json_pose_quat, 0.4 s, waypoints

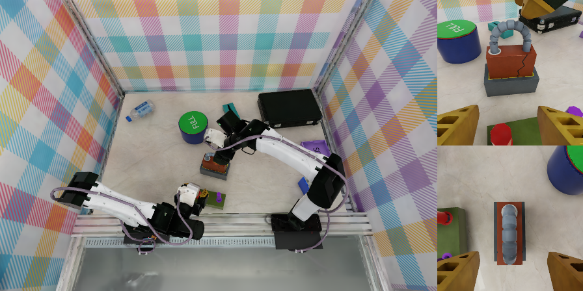R 240 7 201, 17 46 -87, 95 -30 2, 59. L 105 91 153, 86 -38 -34, -40 -92 0, 52. Camera -172 1 967, 50 1 -87, -1 -100 -1
{"right": {"position": [0.240, 0.007, 0.201], "rotation": [0.142, -0.779, -0.572, -0.212], "gripper": 0.059}, "left": {"position": [0.105, 0.091, 0.153], "rotation": [0.119, 0.802, -0.168, 0.561], "gripper": 0.052}}

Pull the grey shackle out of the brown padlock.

{"right": {"position": [0.240, 0.016, 0.187], "rotation": [0.143, -0.776, -0.576, -0.215], "gripper": 0.060}, "left": {"rotation": [0.120, 0.802, -0.167, 0.561]}}
